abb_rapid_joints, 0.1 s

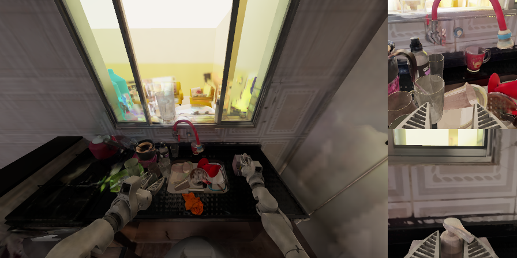R joints -71 -9 3 -94 10 8 -5, 604 -337 144, 98 -13 -15, -13 -99 1, 28. L joints 112 6 -14 -156 -7 31 -16, 387 214 230, 86 -21 -46, -24 -97 -1, 52. Base. Camera 60 26 743, 84 0 -55, 0 -100 0
T_ROB_R: MoveAbsJ [-70.7,-9.1,2.7,-94.4,10.3,7.5,-5.3], vmax, fine, tool0;
T_ROB_R: g_MoveTo 27.7;
T_ROB_L: MoveAbsJ [112.2,6.4,-13.5,-156.0,-7.3,30.9,-16.0], vmax, fine, tool0;
T_ROB_L: g_MoveTo 52.2;
Set_base [0.0,0.0,0.0];

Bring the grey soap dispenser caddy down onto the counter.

T_ROB_R: MoveAbsJ [-70.1,-9.0,2.6,-93.2,10.2,8.4,-5.2], vmax, fine, tool0;
T_ROB_R: g_MoveTo 17.2;
T_ROB_L: g_MoveTo 52.1;
Set_base [-0.1,0.1,0.0];
